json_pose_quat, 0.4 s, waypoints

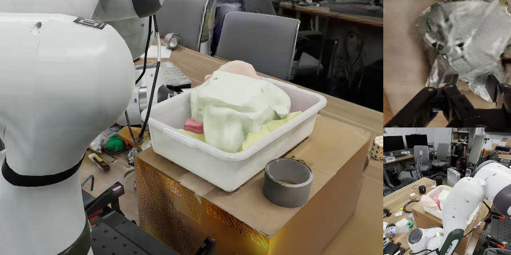R 522 337 26, 1 -10 -99, 13 99 -10, 36. Camera -128 -355 727, 65 58 -49, 66 -75 0
{"arm": {"position": [0.522, 0.337, 0.026], "rotation": [0.008, 0.065, 0.997, -0.052], "gripper": 0.036}}

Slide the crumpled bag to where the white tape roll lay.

{"arm": {"position": [0.446, 0.340, 0.033], "rotation": [-0.001, 0.025, 0.999, -0.044]}}
